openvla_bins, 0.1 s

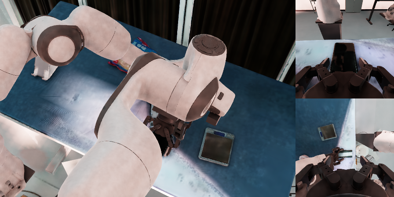R 109 71 1018, -4 55 83, -51 71 -49, 85. L 22 175 1292, -40 91 12, -87 -42 26, 85. Camera 1193, 0 -54 -84

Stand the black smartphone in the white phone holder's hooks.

128 128 128 128 128 128 255 128 128 128 128 128 128 255
